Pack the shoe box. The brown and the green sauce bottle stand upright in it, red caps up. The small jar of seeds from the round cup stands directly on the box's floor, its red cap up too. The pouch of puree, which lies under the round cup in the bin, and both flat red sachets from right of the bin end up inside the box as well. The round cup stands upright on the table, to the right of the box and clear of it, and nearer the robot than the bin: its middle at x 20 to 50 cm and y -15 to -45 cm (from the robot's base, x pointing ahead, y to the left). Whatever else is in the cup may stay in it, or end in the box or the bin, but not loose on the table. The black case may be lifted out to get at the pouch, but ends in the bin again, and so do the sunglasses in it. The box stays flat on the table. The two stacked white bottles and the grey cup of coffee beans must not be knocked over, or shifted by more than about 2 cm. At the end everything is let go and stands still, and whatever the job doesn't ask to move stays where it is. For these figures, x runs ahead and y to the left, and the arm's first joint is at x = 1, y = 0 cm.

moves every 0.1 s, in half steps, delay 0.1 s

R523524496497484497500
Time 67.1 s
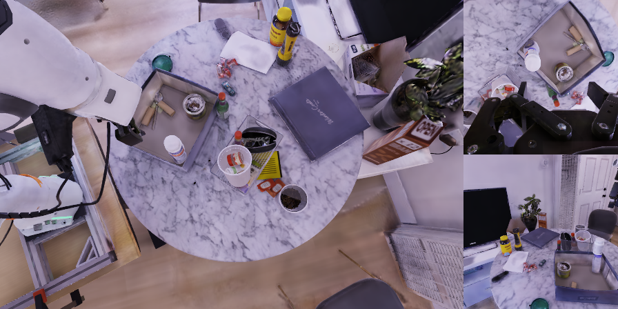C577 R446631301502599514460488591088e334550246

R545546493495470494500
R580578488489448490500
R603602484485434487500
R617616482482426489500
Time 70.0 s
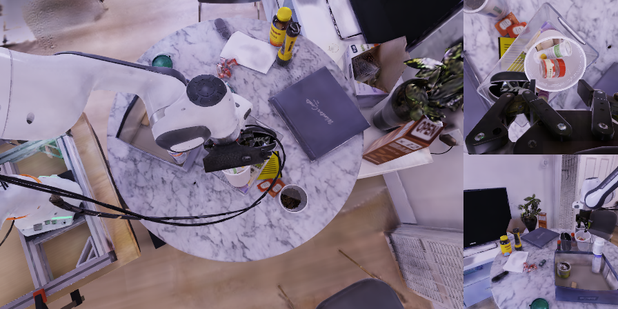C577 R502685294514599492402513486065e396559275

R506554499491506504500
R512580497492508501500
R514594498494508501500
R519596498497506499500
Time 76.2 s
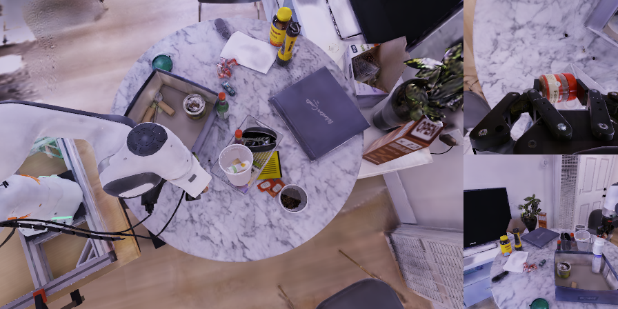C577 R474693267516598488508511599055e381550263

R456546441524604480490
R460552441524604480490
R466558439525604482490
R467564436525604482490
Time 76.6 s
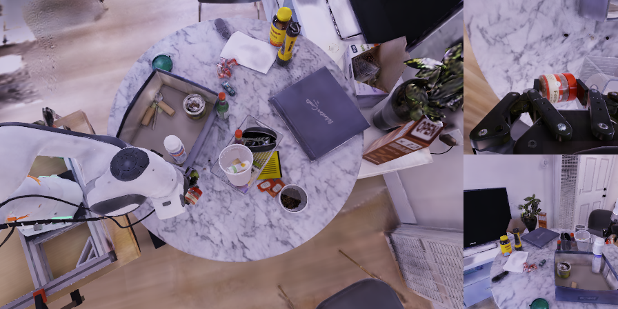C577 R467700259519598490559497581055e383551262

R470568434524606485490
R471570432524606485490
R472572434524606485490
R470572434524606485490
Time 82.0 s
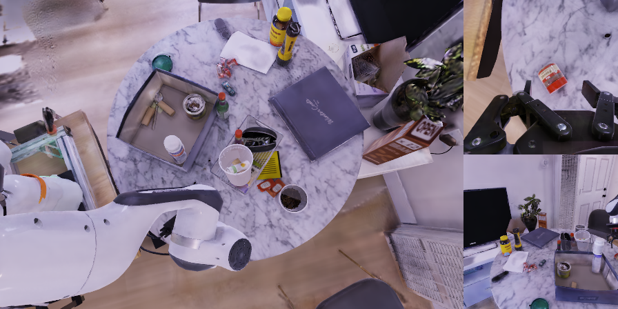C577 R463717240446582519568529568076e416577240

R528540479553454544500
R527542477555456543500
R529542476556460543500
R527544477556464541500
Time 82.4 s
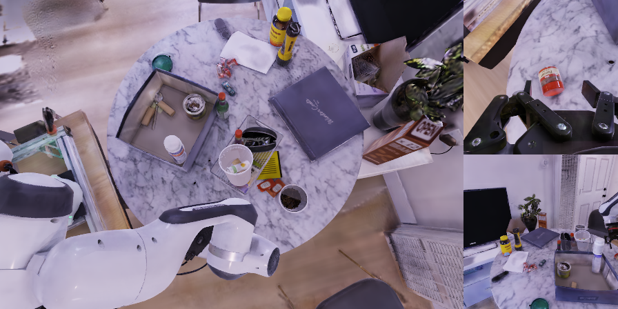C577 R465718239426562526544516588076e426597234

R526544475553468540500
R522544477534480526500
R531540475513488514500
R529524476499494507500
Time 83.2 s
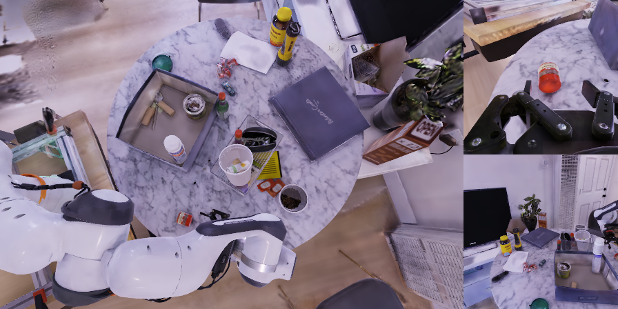C577 R469722237415542530531496595076e434627233

R499514492491496504500e503512512
R501506493492500501500
R503498492
R504494494
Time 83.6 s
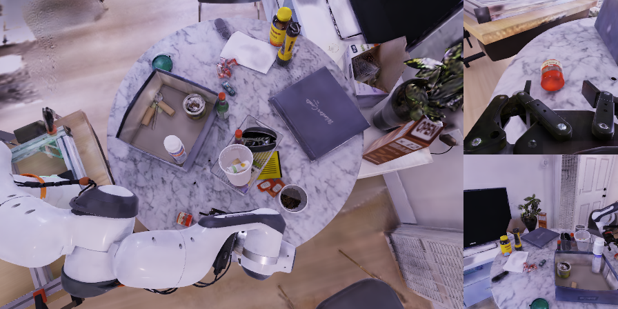C577 R468724237413542526529500596076e434630235

R501494497
R498494501
R497496503
R497496503
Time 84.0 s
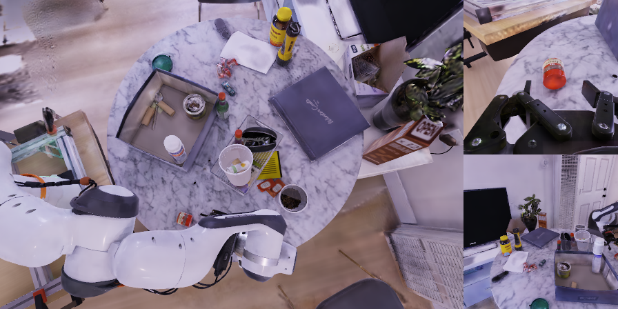C577 R469724236413543526530501596076e434630235

R497496503
R497496503
R497496503
R497496503
R477512513503498501500
R459528521
R443538524
R432540524
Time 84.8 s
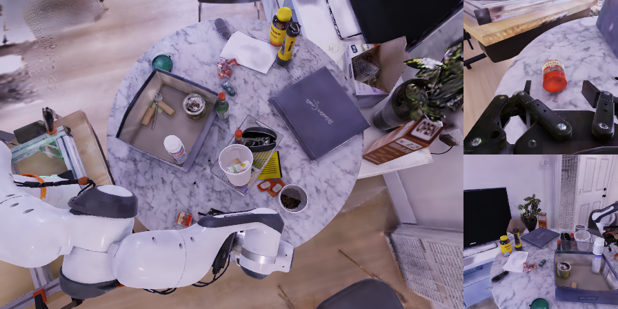C577 R464728238412541526529501596076e434626234

R439528521
R448518517
R470506511
R485502507
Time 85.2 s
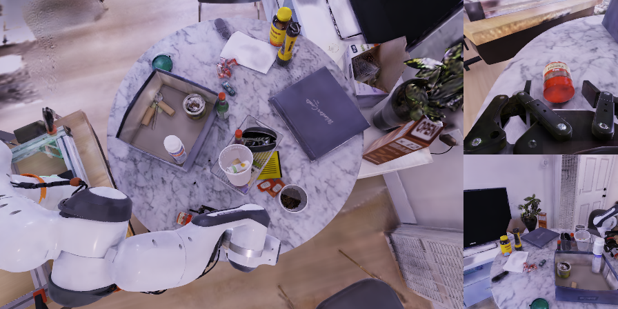C577 R457731240412540526528501596076e433622233

R496500506
R502502505499500494500
R504506505499500494460
R504506505500500496460
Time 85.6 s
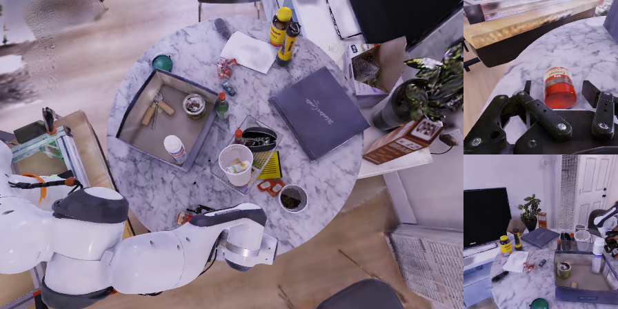C577 R456730240412541525528501596074e433619233

R504506505500500496460
R503504503501500497460
R503502501501500497460
R500500500500500500460
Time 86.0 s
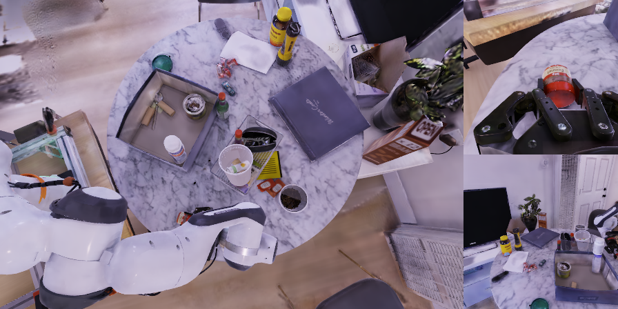C577 R456731241413542526528500596044e433619233

R500500500500500500460
R499500498500500500460
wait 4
R500476500
R499452498
R499444498
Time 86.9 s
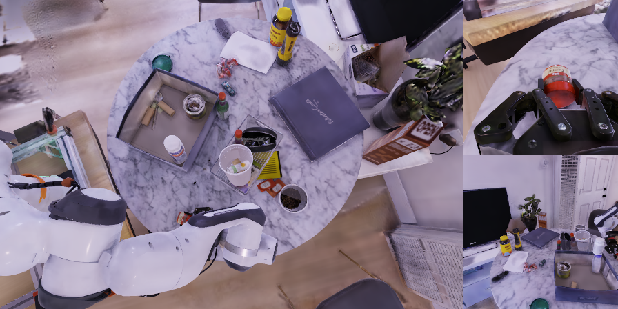C577 R456730241413542526529500596044e432617232

R499440498
R496456500
R493470503
R491484504
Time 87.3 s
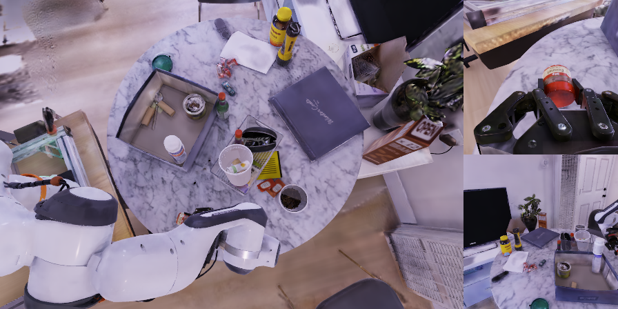C577 R457723240414544525528500596044e432612232

R493490503
R495492502
R496492502
R496492502
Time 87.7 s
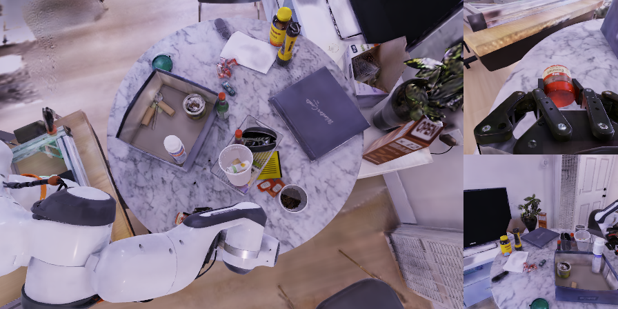C577 R456723240413543525528500596044e431611232

R499492503
R501494502
R503496501
R503498501
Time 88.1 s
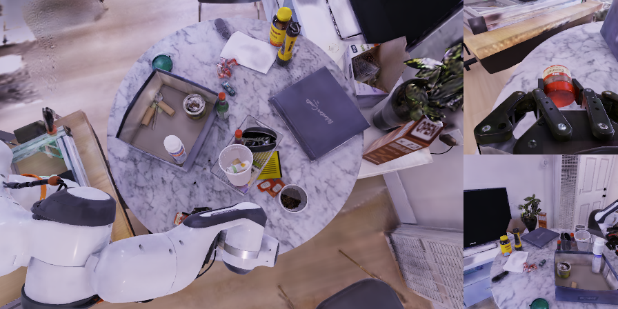C577 R456722241413542526528500596044e431611232

R504500500
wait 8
Re509498529
hold
R498502496
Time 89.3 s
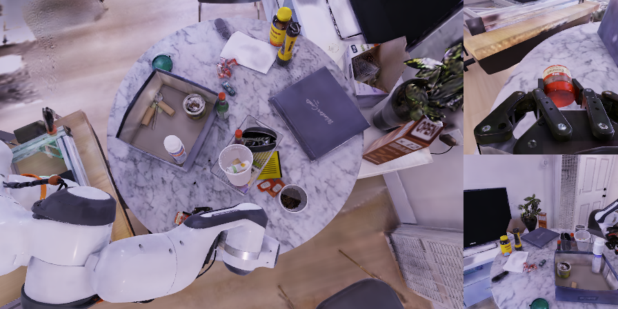C577 R456722241413542528531500595044e432611233

R500500496502494499490
hold
R500498496
R500498496
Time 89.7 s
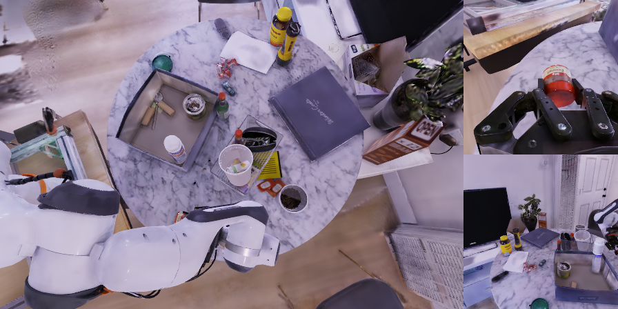C577 R456722241413542526528500596044e433611236

R498498496
hold
hold
hold
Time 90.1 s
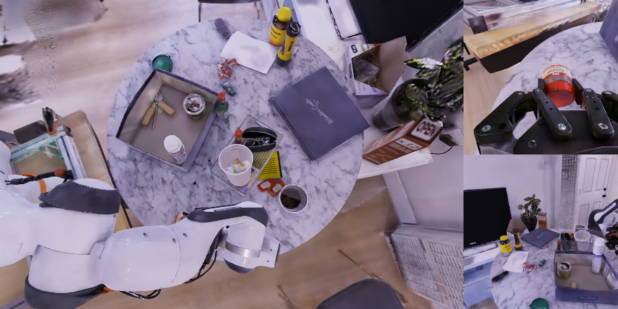C577 R456722240413542526528499596044e432611236

hold
R497470503490500492490
R494440507482500484490
R472404526468502473490
R449376543458504464490
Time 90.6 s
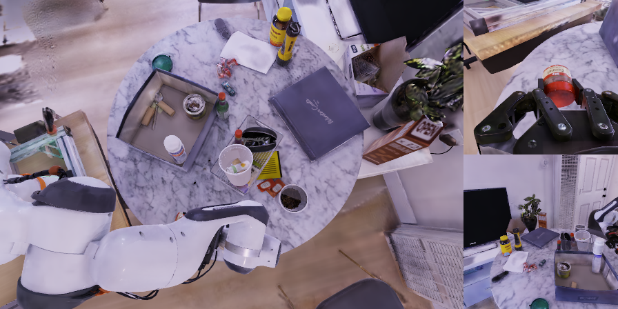C577 R458717241415547524528502596044e429601238

R416364566454506461490
R388362583453506460490
R360372594456508461490
R339386595457510462490
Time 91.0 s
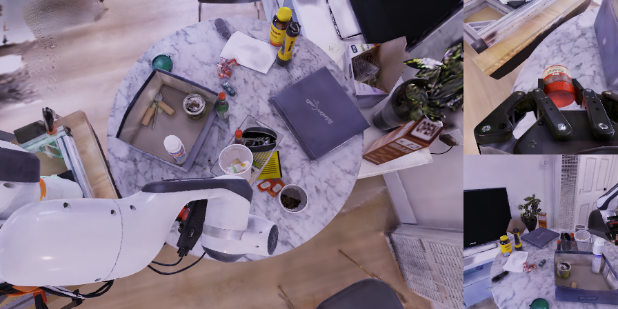C577 R455695251428568514532515593044e412573247

R331398592459512462490
R343400584459514457490
R371398584457516449490
R393394588455516444490
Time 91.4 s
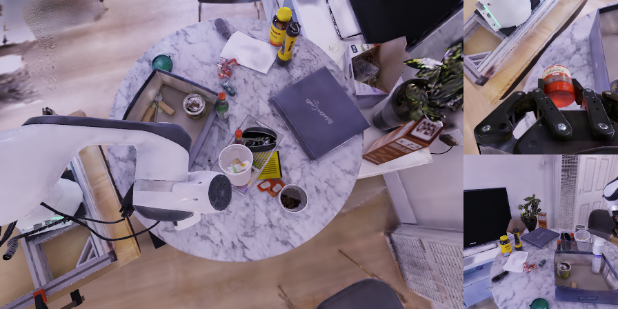C577 R434679267439579505540525588044e381552260

R428406603454518437490
R458418616454520431490
R503446624457522429490
R538470628461522432490
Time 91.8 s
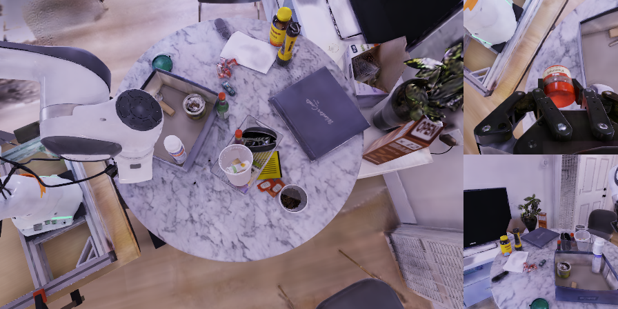C577 R427663287465593490554529579044e349548268

R572496626468524438490
R596514626473522444490
R611538619475522445490
R622556620478522442490
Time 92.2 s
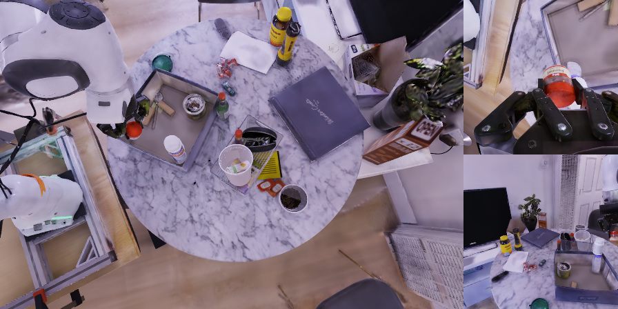C577 R436662306494597477569521569044e343549273

R609600600486518454490
R592634583493514466490
R567664555501510478490
R549680541506510484490
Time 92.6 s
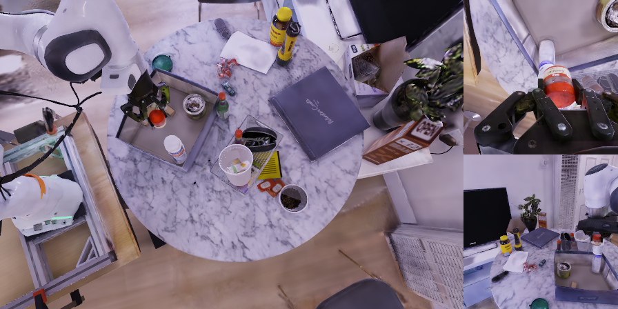C577 R448677314516592464578511562044e362550275

R535690535509508487490
R525694535512508488490
R518692536513508490490
R514688535511506491490
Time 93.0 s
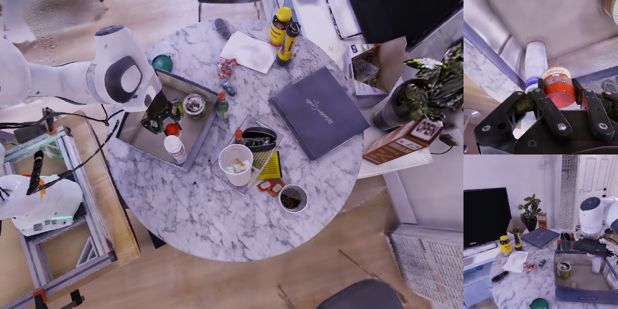C577 R453703312523589462580505559044e392557271

R511658539511504495490
R509630540510502498490
R510592537510500498490
R511566534510500498490
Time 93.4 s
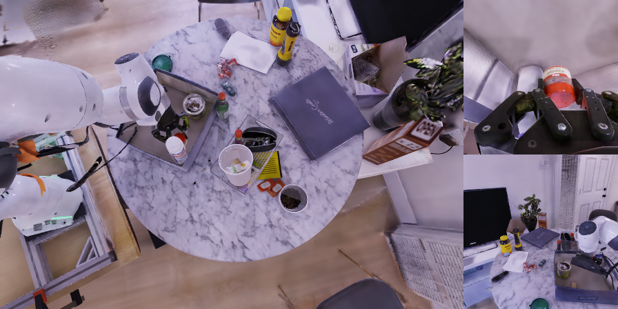C577 R453723312524589462581503558044e410569271

R509540533508500499490
R504522533508498499490e515518513
R501512532507498497490e506510513
R501508530507498497490
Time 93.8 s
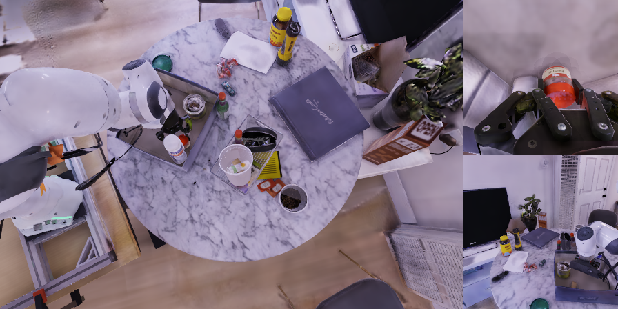C577 R454727312524589462582503557044e415573272

R499506531508498499490
R498506529508498499490
R498506525508498499490
R497508519506498499490
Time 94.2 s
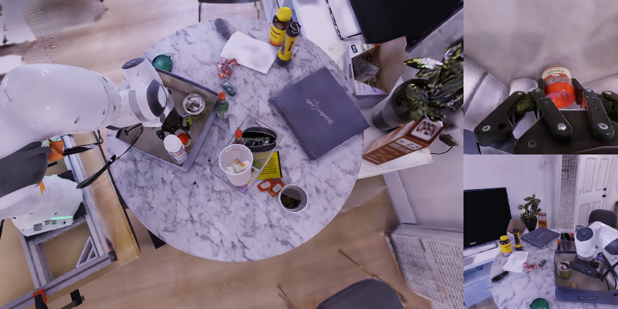C577 R455727315525590464581501558044e414573273

R496506511
R498504505
hold
hold
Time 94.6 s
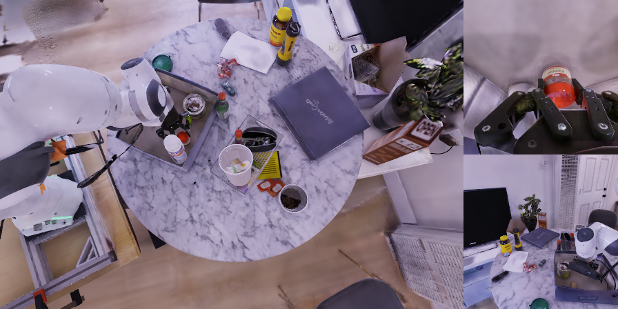C577 R454728316525590465581500558044e415574274

hold
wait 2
R499500498500500500518
R499500498500500500518
R499500498500500500518
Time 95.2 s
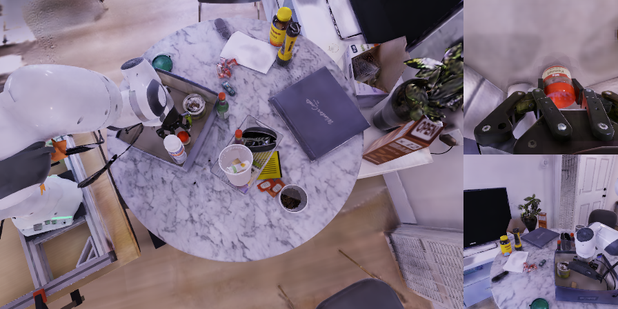C577 R454728317525590466581500558049e415574274

R499500498500500500512
hold
hold
hold
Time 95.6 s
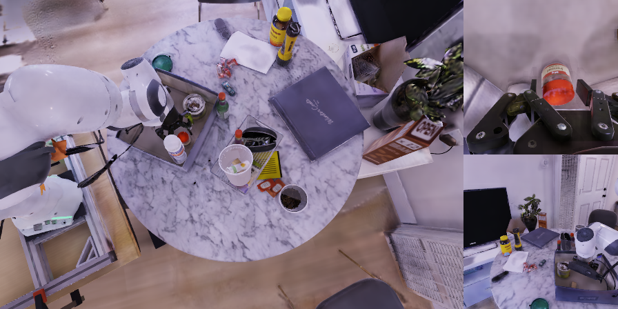C577 R454728317525590466581500559062e415573273

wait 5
R495470504
R491440509
R502398514499490507500
R513362514492476512500
R558356507489456520500
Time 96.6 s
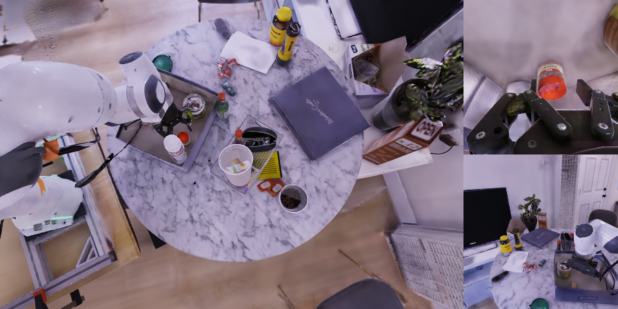C577 R455720321523592468579501561062e411570271

R596366498485440524500
R623384495483432530500
R636398500483428534500
R638408495483422541500
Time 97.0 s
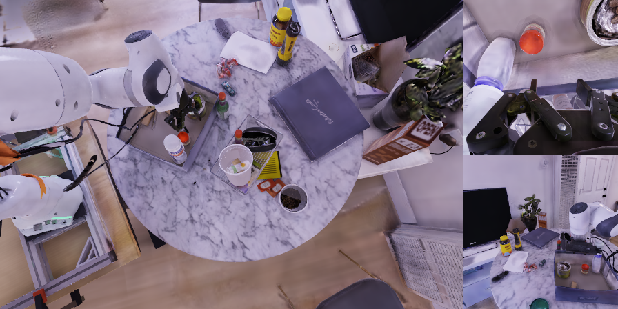C577 R473701321524592470556513582062e405564267

R636414491485418544500
R624428464488414547493
R616438441489412549493
R596454406493412547486e525520443
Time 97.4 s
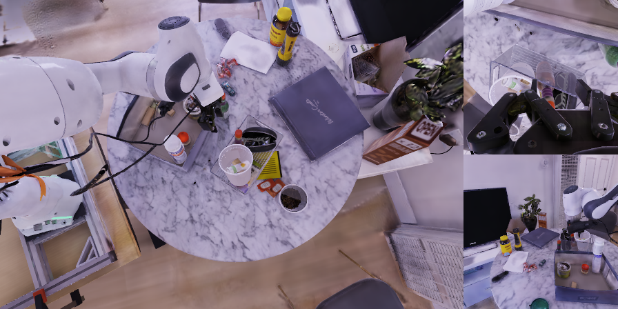C577 R494688315520594471514527595055e408565261

R578464386495414546491e514514439
R561472372496418544485
R550474368497420541492
R537488391499428536490
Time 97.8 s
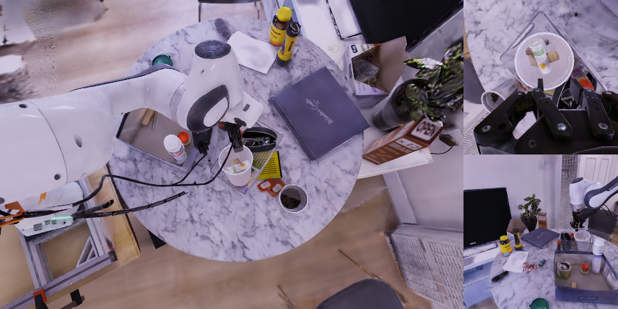C577 R507683293513596474469529590038e409567251

R527502413501438530500
R511508460502458523500
R499506494503474516500
R496500515503486512500
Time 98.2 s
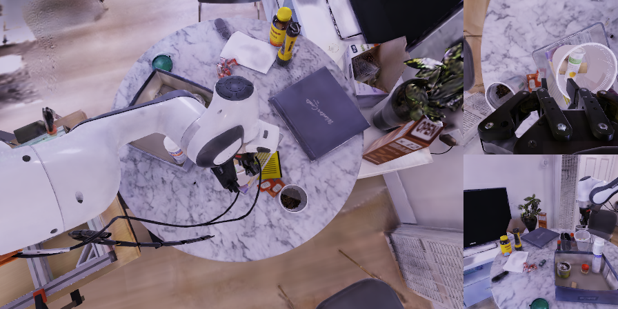C577 R511684280510597476446526580034e410568244

R494494520501492508500
R494492516501494508500
R494492511501494506500
R495496509501496506500
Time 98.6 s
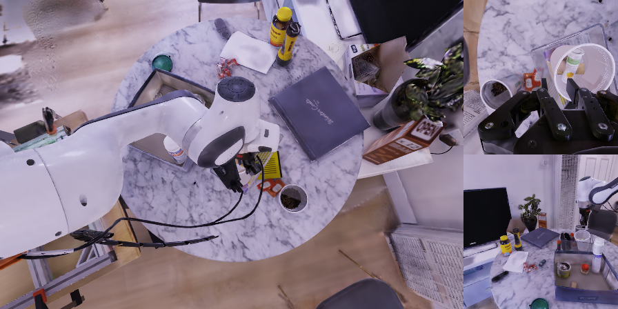C577 R511683281509597477443524578034e410569244

R496498506
R497500503
hold
hold
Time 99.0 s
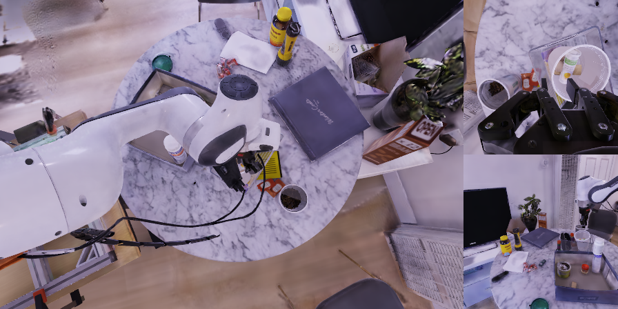C577 R511683282507597477442523578034e410569244

hold
hold
hold
hold
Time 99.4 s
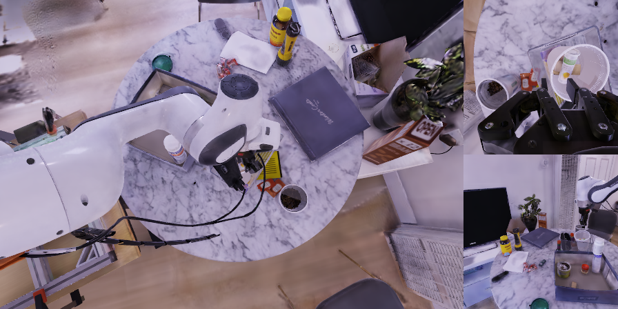C577 R511683282507597477441523578034e411570244

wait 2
R507528492501502502500
R512558488502502504500
R514582483
R516598482
R518586485
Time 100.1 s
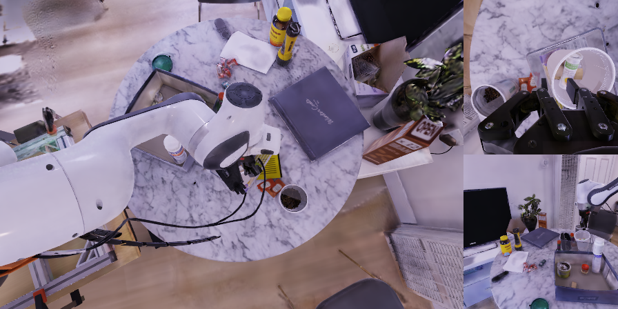C577 R510692279503597477441520578034e414573243

R519568494
R520540500502502495500
R517518503501502493500
R518506505500502491466
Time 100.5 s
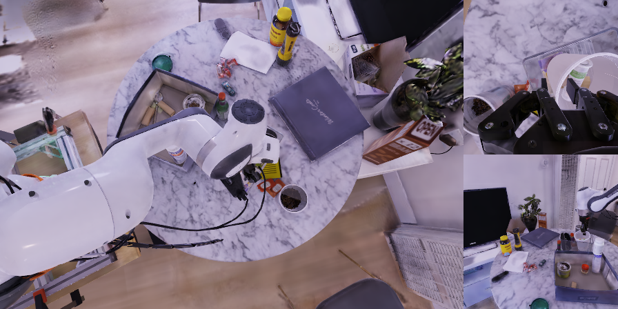C577 R511700278501598478441518578034e418578241

R515502504499502492466
R512502503499500492468
R512502501499500492479
R510504502499500494488
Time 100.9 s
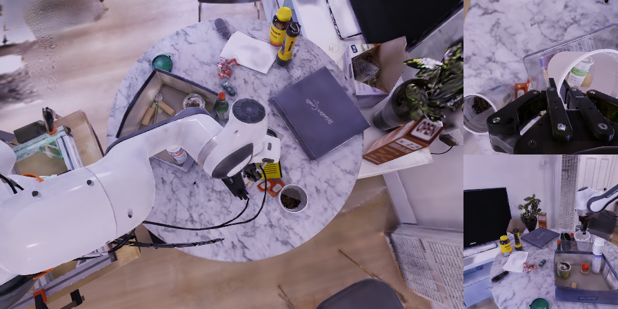C577 R512700279503597478441520578005e418578242

R504504500
R504506498
R501506497
R501506497
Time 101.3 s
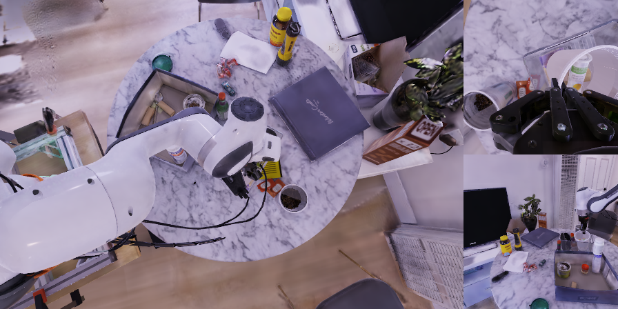C577 R513700279504597477441521578004e418578242

R499504498
R497504499
R497504499
R496482502
R494462505
R493442508
R492422510
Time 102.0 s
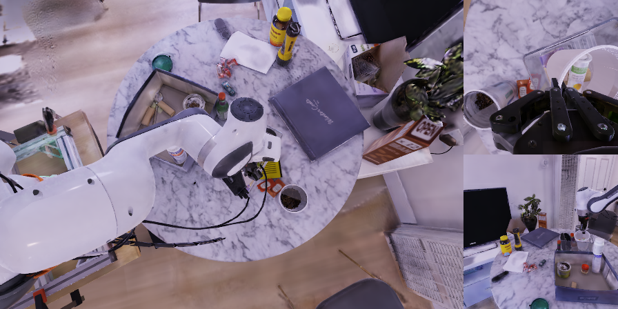C577 R513699279506597477441522578004e418577242

R489420509
R485424507
R479440503
R478454499499500507496
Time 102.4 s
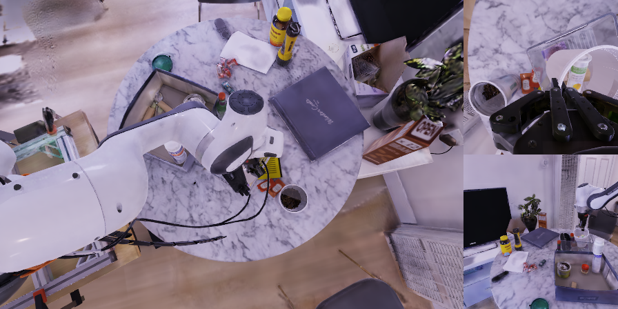C577 R515693281508597478443523579004e416575243

R477464497500500509496
R476468495500500509496
R476468495500500509496
R475468498500498509496
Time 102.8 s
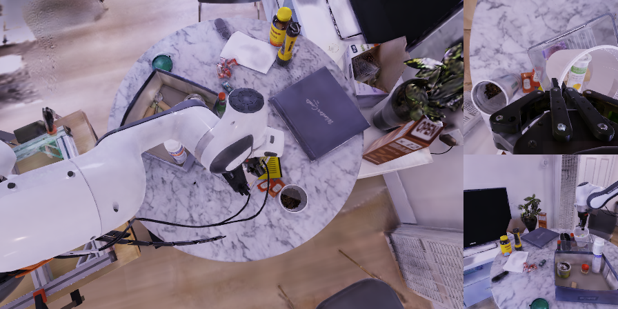C577 R514692280507597478443522579004e415574243

R479470498499496507496
R487478499
R490488498
R495498498
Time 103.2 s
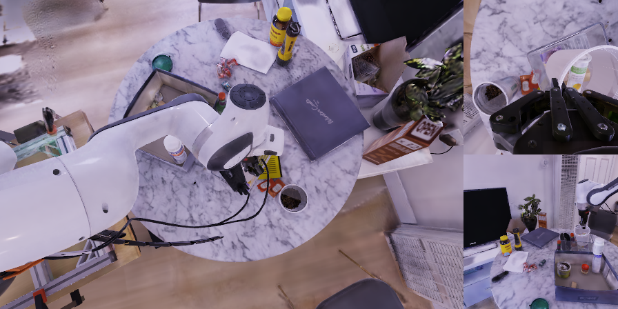C577 R512688280505597478442521579004e414573243

hold
R502504499
R503502501
R505502502
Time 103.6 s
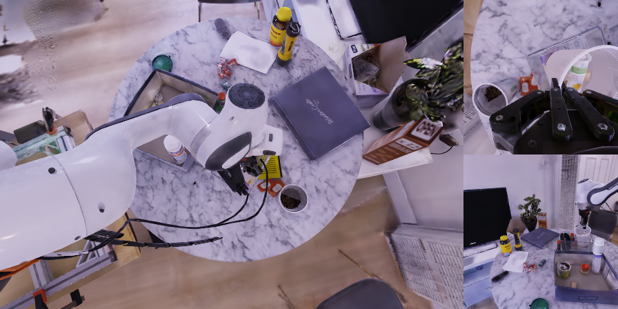C577 R511688280504597477441521578004e413572244

R503502503
R503502503
R503502503
R503502503
R503502503
R503502503e496490526
R503502503e489478553
R505500502e483468580
R506492499e476464597
R504484498496500495496e470464604
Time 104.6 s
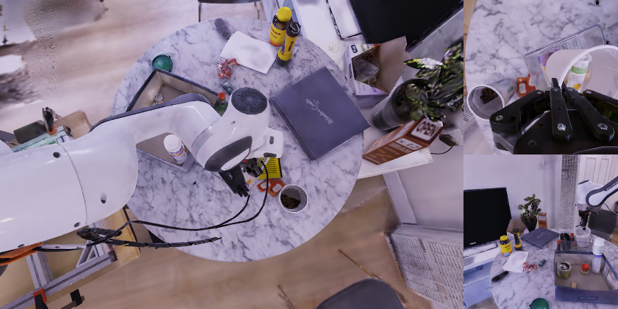C577 R512690281503598479441519579004e412570251

R499484498e467468603
R496492495
R493502494
R495512494
